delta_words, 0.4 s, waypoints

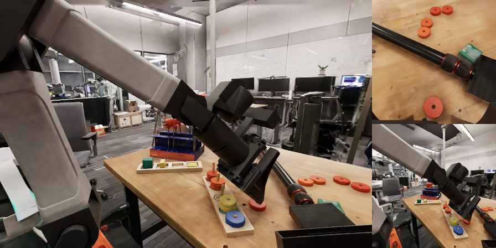R 133 235 366, 68 69 25, 34 -1 -94, 58. Camera 276, -1 21 98, 100 3 0

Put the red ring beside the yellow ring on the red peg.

R right 16 down 25 away 5 tipright 1 close 1
